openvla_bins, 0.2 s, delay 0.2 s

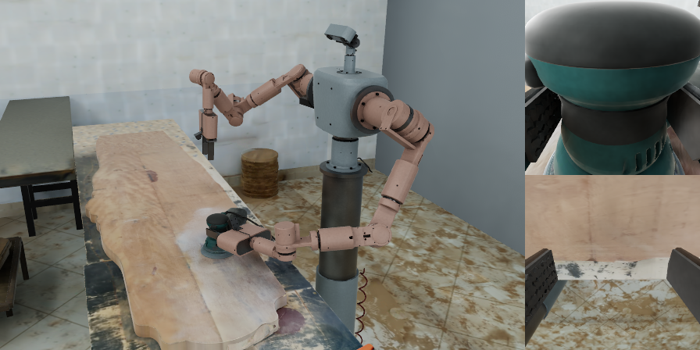R -235 -90 2242, -4 95 33, -35 -32 88, 82. L -151 182 1748, -69 -16 71, 72 -24 65, 65. Camera 886, 0 -94 -34

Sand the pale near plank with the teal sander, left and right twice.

128 128 128 128 128 128 254 126 125 137 128 128 128 75
